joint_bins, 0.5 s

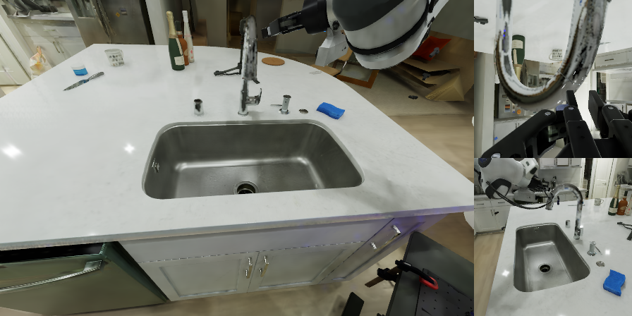R joints -14 12 13 -102 38 181 -44, 803 -75 373, 92 0 -39, -1 100 -2, 18. Camera 452 422 474, 48 -55 -68, -72 -69 4

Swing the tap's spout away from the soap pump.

131 128 125 129 130 127 127 52
